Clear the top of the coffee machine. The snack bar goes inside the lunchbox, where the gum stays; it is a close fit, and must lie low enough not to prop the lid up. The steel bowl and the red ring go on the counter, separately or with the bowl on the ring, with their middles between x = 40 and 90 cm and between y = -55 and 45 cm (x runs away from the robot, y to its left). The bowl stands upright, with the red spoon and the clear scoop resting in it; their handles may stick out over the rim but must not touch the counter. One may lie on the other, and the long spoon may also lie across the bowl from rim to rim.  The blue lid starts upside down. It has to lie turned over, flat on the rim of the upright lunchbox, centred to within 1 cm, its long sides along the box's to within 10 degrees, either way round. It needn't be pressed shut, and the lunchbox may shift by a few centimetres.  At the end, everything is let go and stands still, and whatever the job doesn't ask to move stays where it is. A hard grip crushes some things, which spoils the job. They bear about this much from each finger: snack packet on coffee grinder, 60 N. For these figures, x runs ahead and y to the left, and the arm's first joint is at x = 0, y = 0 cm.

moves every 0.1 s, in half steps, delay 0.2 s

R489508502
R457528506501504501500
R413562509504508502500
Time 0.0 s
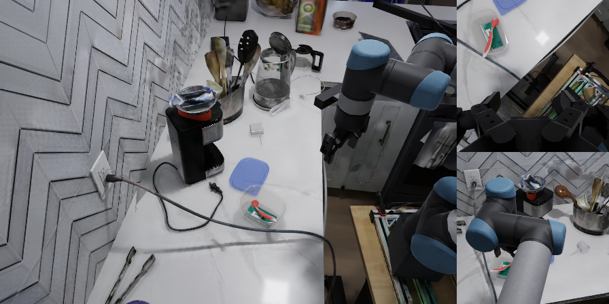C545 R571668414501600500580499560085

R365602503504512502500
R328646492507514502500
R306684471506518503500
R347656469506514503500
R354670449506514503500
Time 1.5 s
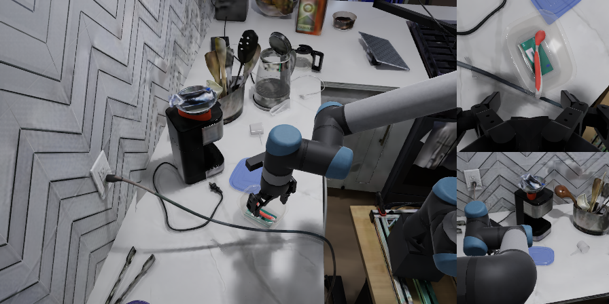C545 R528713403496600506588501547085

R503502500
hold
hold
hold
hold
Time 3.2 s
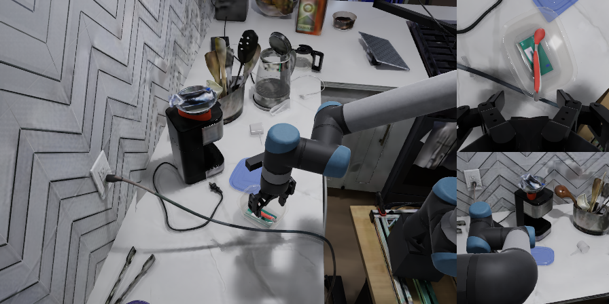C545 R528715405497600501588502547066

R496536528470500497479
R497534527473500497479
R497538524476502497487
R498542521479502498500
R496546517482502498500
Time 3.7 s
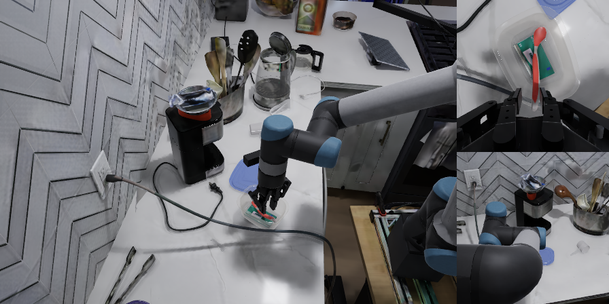C545 R527719409498599488588508547025

R498548515482500498500
R498542513485500498500
R500544508489500499500
R498546504494500500500
R499550501
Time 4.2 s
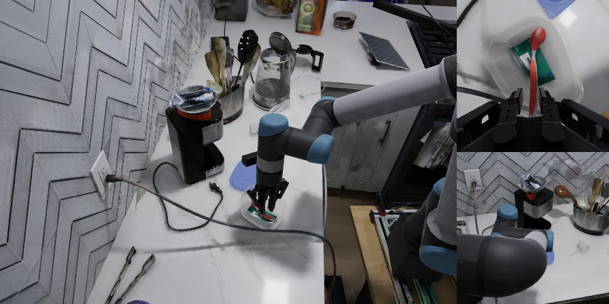C545 R527725412499598478589511545024

R500554500
R501552499
R503544497
R503534497
R503524497
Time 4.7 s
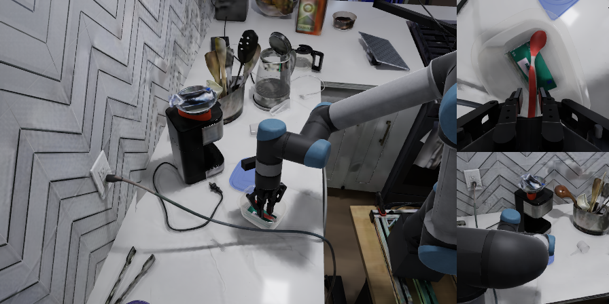C545 R527731413498597477588512545024

R503520497
R503514497499500499476
R503512497499500499476
R504510496499500499476
R504510496
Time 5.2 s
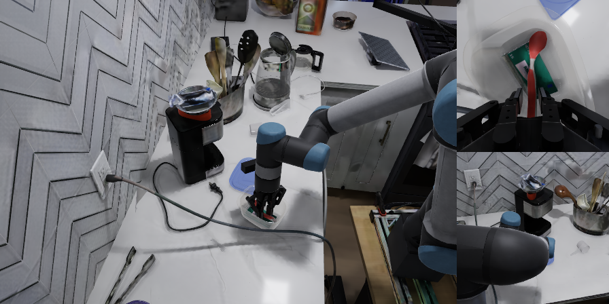C545 R526734413498597477588512545024

R503508497499500499487
R503508497499500499488
R504506499499500499488
R506506497
R506506497
R506506497
R506506497
R506476497
R506448497
R506410495
R503376492
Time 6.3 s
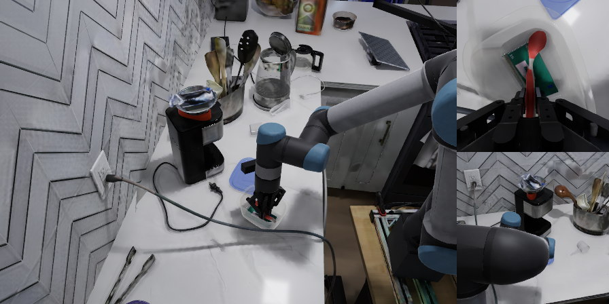C545 R527734412498597476588512545012

R509366468503490500490
R514364441506480503490
R521374413508468503490
R525384394510462505490
R527398389510460505490
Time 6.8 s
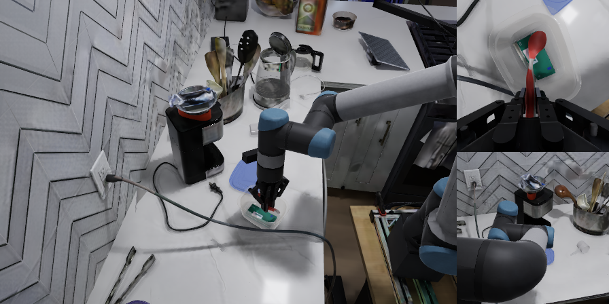C545 R528718409500597477587512548012

R526410392510462505490
R519434420507472505490
R512454448506482503490
R507472472503490503490
R504482486503494503490
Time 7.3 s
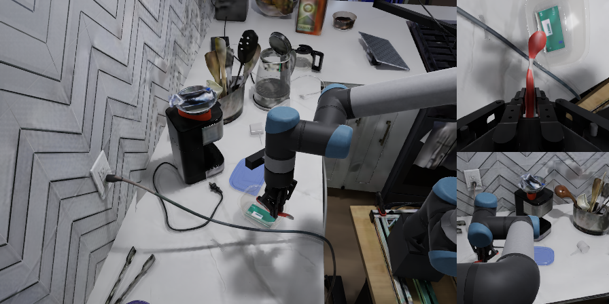C545 R532704394502598481576511564012

R500488494
R500492497
R499494499
R500496500
hold
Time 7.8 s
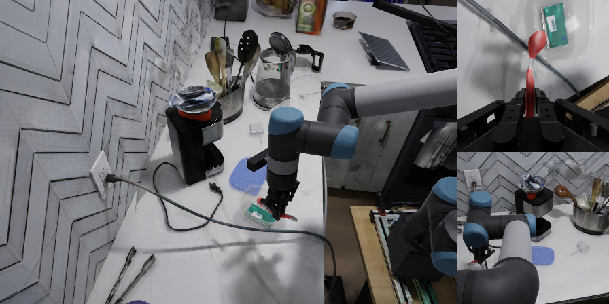C545 R532702391501598482574511566012

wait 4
R499516493503492500490
R497552476507470502490
R501600450514442506490
R511646425522414510490
R521674408526396511490
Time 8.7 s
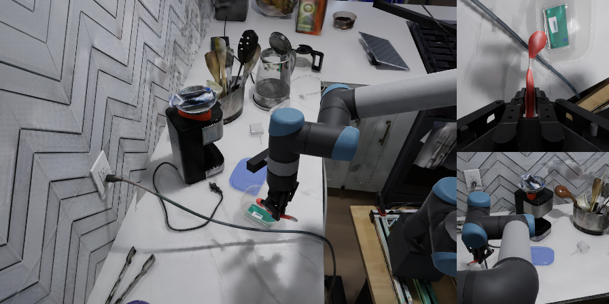C545 R532703390501599484571511570012

R533674405528392510490
R535644420522410507490
R530602443517436504490
R522562464510462502490
R515536481506480500490
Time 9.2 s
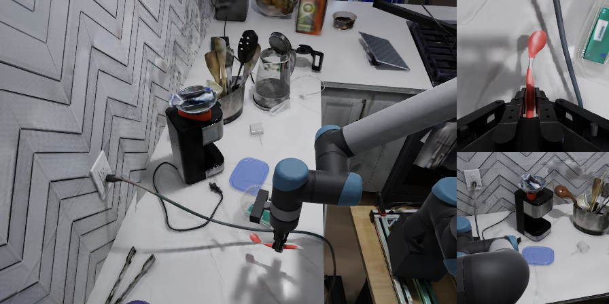C545 R534725379500600497530503595012

R510520491501490499490
R509514495
R506510497
R506508497
R504506499
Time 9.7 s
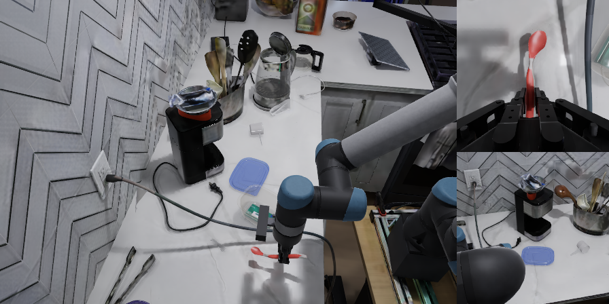C545 R536730375499600500517500598012

hold
hold
hold
hold
hold
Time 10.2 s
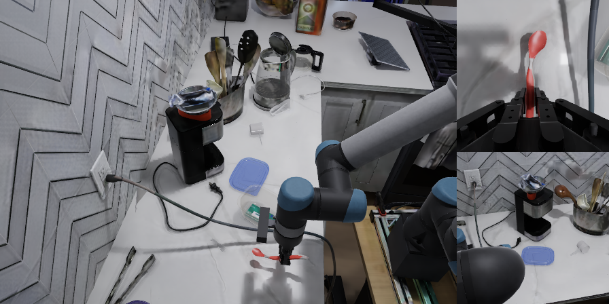C545 R537731375500600500517500599012

R497510500
R497522500
R499532501
R500540500
R500544500
R500542500
R500534500
R500524500
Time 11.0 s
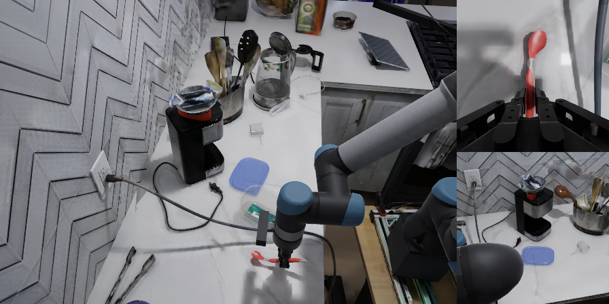C545 R536736375500600500517500599012

R500518500
R500512500
R500508500500500500518
R500504500500500500518
R500502500500500500518
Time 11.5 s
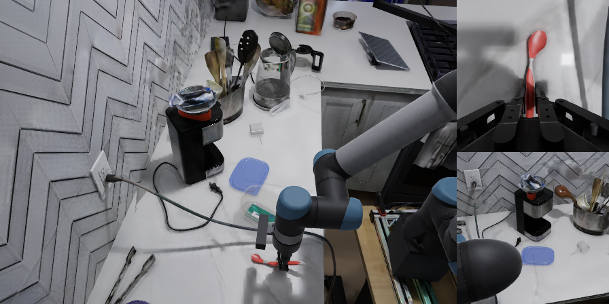C545 R536739375500600500517500599012

R500502500500500500518
R500502500500500500513
hold
hold
hold
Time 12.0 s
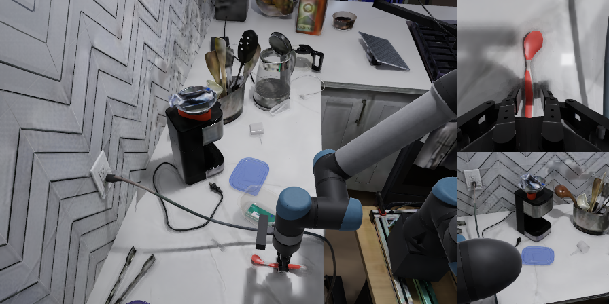C545 R536740375500600500517500599030

hold
hold
hold
hold
R500462503
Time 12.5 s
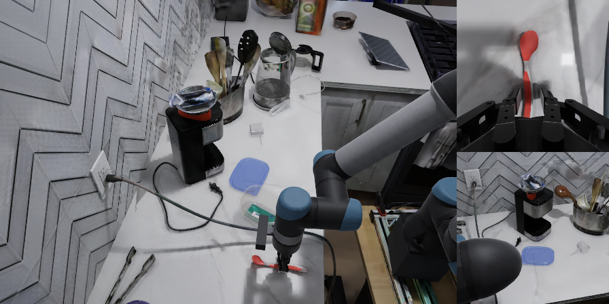C545 R536740375500600500517500599030

R500424503
R486386526503496506530
R472358550504492510530
R455348579503486516530
R461380570504488513530
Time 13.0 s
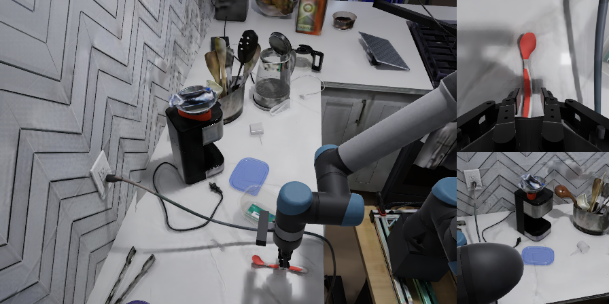C545 R536733376500600500517500599030

R453382586505484517519
R447382597506482519500
R440372609506480522500
R450396588505484517500
R447390594505482517500
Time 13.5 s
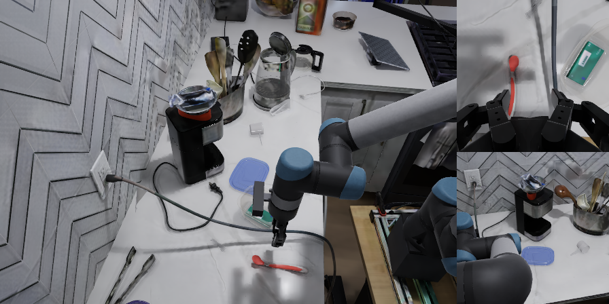C545 R530715387493600501509499600060

R446384601505482520500
R439372612505478520500
R452396590505484517500
R449390595503482519500
R447384599505482520500
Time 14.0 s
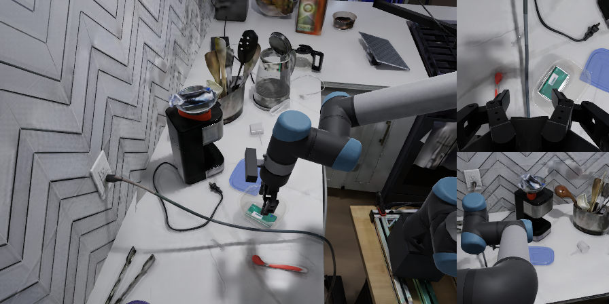C545 R522699402483599502500498600060

R441372610506480522500
R452394590505484517500
R450388594506482519500
R447384599505482520500
R441372610506478522500
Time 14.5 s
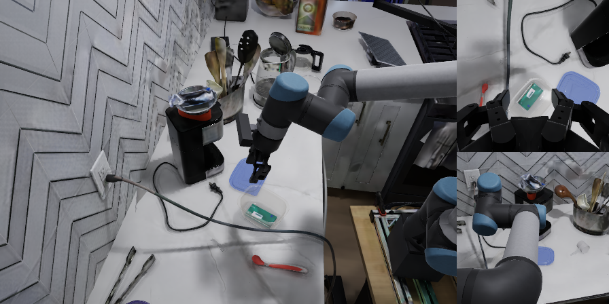C545 R514683417474596502491495599060

R453398588505482517500
R450392594505482517500
R445394604505482517500
R436388617505480520500
R449412595505484517500
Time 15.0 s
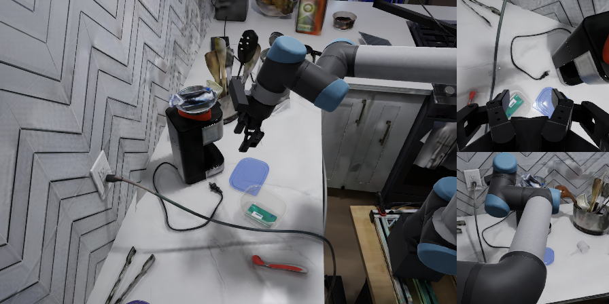C545 R506667431464593501482492598060

R458434579504488513500
R469454561502492509500
R473468551501496504500
R476474548
R477478546
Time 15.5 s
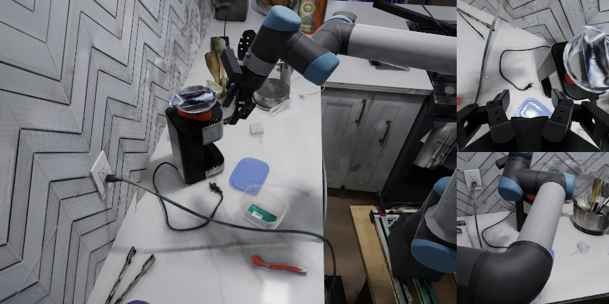C545 R499656444457590500475488596060

R478480544
R478480544
R478480544
R483484535501498501500
R483486535
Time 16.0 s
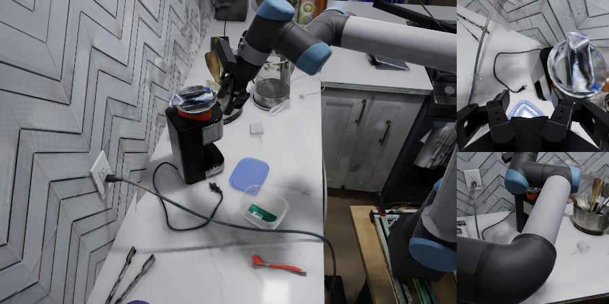C545 R495653451457590500475488596060

R481488536
R480490540
R478490541
R478490544
R478490544
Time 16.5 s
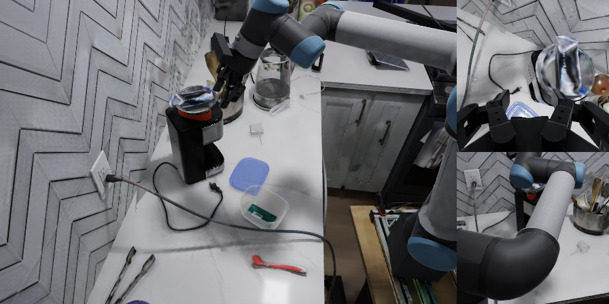C545 R492651456456590500474488596060

R478492544
R480492540
R481492536
R484492533
R484492530
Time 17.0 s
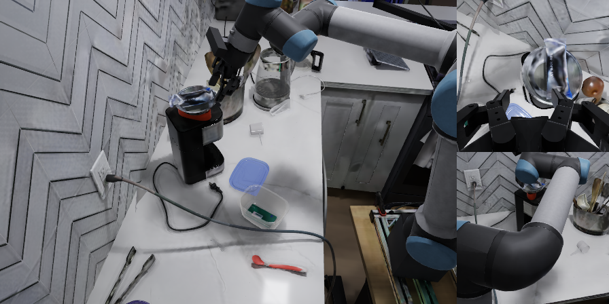C545 R489651462456590500474487596060

R486494529
R486494526
R489494524
R489494521
R491494519
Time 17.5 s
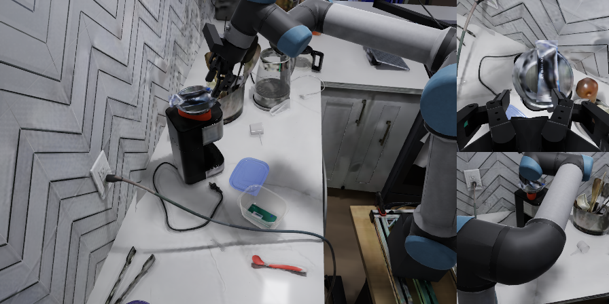C545 R487650466456590500474487596060

R492494518
R492494518
R492494515
R494496514
R495496513
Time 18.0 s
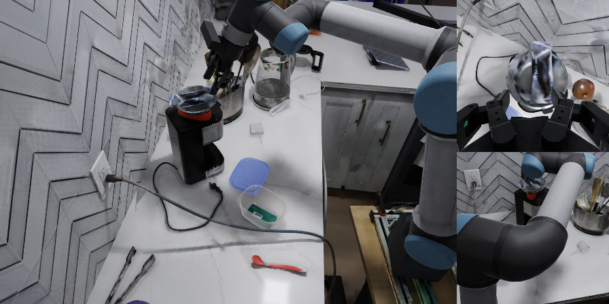C545 R486650469456590500474487596060

R495496513
R495496510
R495494510
R495494510
R495494510
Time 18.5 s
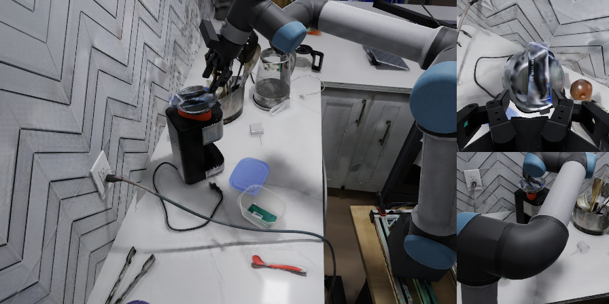C545 R485650471456590500474487596060

R495496510
R495496510
R497496508
R497496508
R497494508
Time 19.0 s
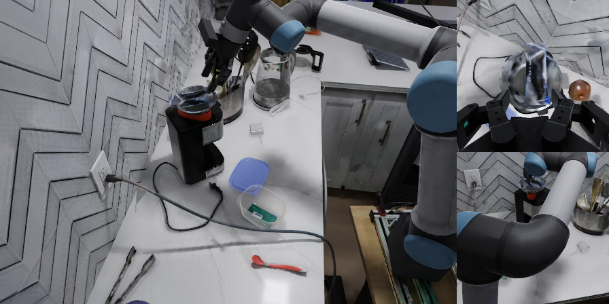C545 R484650472456590500474487596060

R497494508
R498496507
R500496506
R498496504
R500496503
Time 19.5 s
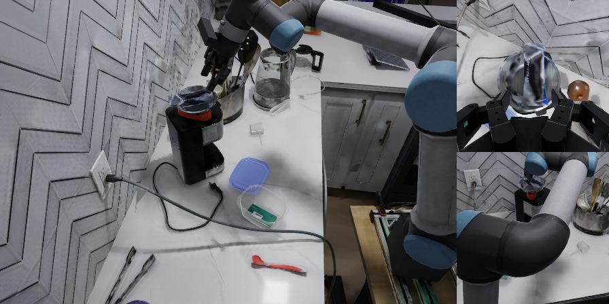C545 R484650473456590500474487596060

R500496503
R500496503
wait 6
R492510500
R483518499
R476526500
R472528499
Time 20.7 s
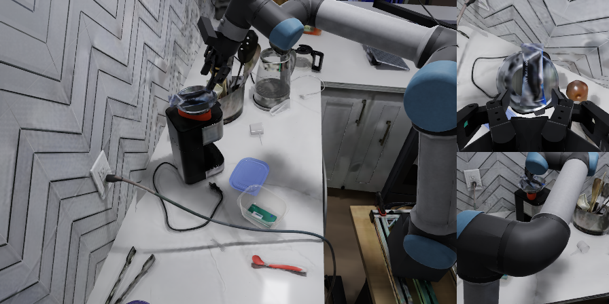C545 R483650473456590500474487596060

R469532499
R467534500500502500500
R467536500
R467536500
R467536500
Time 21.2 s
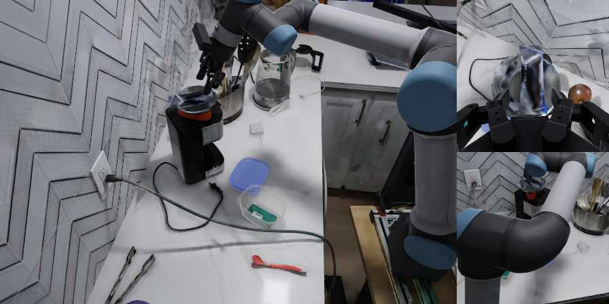C545 R479654473456590500474488596060

R470532500
R472534499
R473536500
R475540499
R477534499
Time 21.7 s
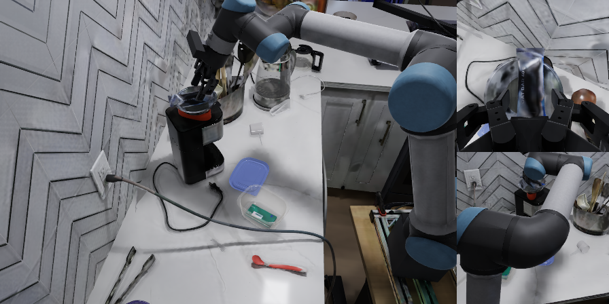C545 R475659473456590500475488596060

R485526498
R490520498
R494514497
R497512497
R497510497
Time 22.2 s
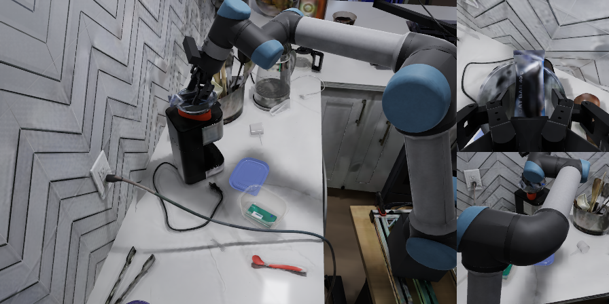C545 R472663474456590500475488596060

R499508499
R499508499
R499508499
R499508499499500499460
R499506499499500499460
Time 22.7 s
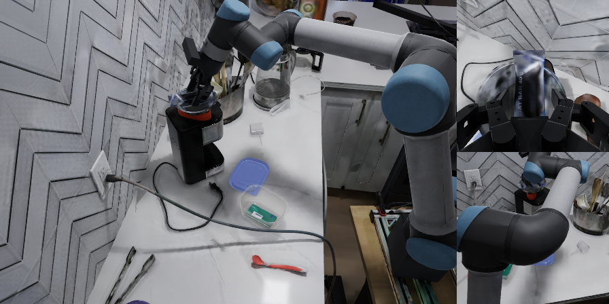C545 R472664474456590500475487596060

R499504499499500499460
hold
R500498500500500500460
R500498500500500500460
R500498500500500500460
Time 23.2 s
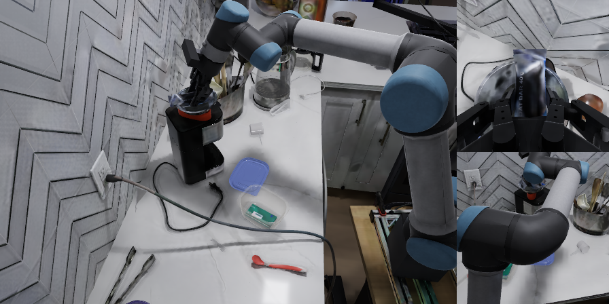C545 R472665473457590500475488596042

R500498500500500500460
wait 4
R504464496
R509430492
R533404468497514497490
R557384443496528496490
R579380420493540493490
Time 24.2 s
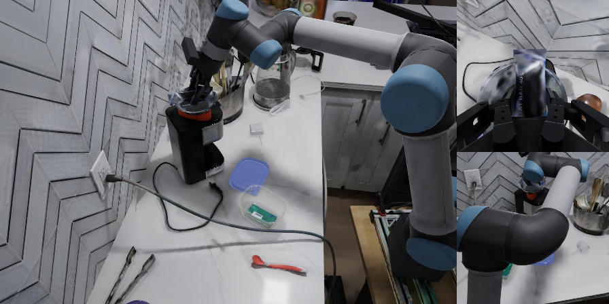C545 R472662473457590500475489596042

R594378404492546491490
R577408422495538494490
R583412416493538493490
R589412414493540493490
R594412410492542491490
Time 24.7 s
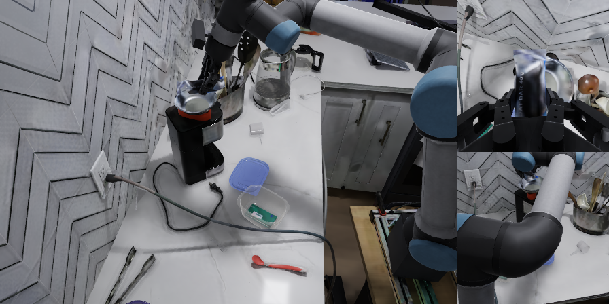C545 R481647464460592504491492599042

R595410408492542491490
R573432428495532494490
R550454451496522496490
R531474472499512499490
R518486484499506499490
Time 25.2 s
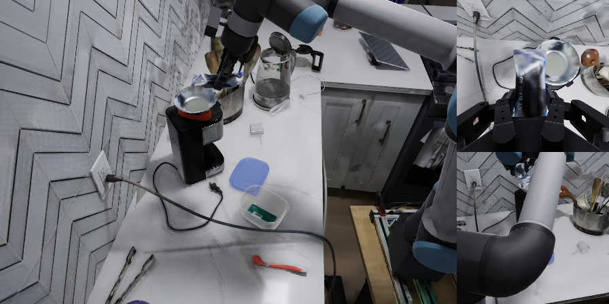C545 R494634450466594508512496599042

R510494491
R506496495
R504498496
hold
hold
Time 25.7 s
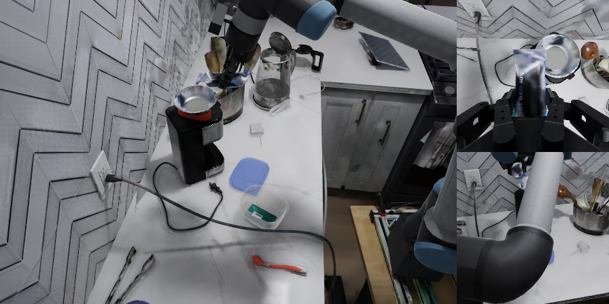C545 R497631447467594509516497599042

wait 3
R499510501500502500490
R499534493499506499490
R501572483497512497490
R504616469496520496490
R515660454493528493490
